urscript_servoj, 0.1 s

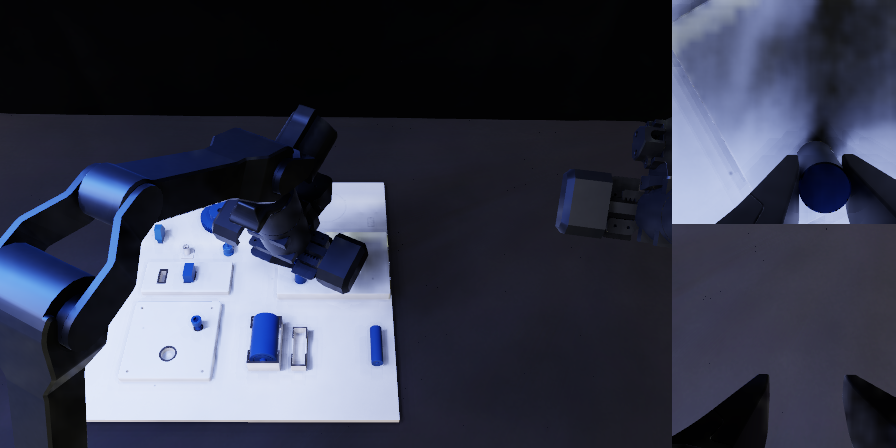R joints -8 67 57 -36 1 1, 332 -301 212, 69 -11 -71, -16 -99 0, 27. L joints -26 112 79 -42 -1 0, 375 66 51, 24 -11 -96, -45 -90 -1, 13. Camera -117 2 705, 65 2 -76, 2 -100 0
servoj([-0.1467, 1.1635, 0.9991, -0.6270, 0.0117, 0.0094]) # right
rq_move(174) # right
servoj([-0.4613, 1.9472, 1.3728, -0.7277, -0.0090, 0.0028]) # left
rq_move(217) # left

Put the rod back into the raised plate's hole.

rq_move(171) # right
servoj([-0.4641, 1.9335, 1.3257, -0.6722, -0.0132, 0.0014]) # left
rq_move(255) # left
